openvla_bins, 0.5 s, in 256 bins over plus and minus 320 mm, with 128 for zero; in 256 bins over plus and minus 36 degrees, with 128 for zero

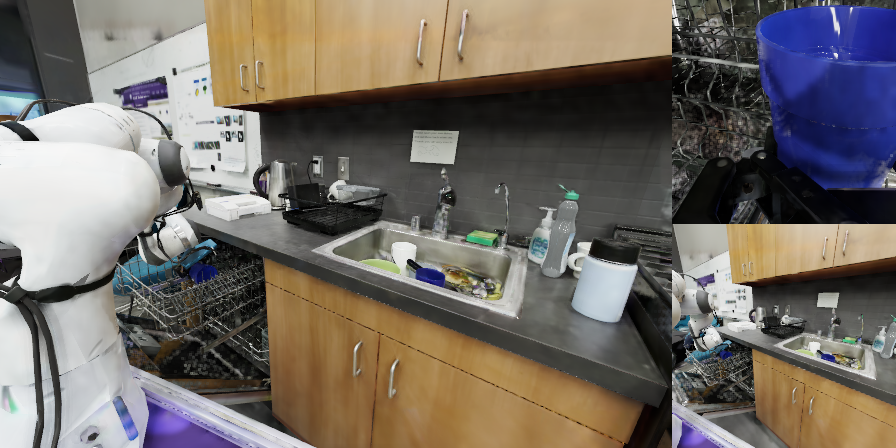R -581 207 1141, 4 76 64, -55 55 -62, 75. Camera 319, 2 -96 -28

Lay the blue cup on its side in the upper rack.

128 128 128 128 128 128 116
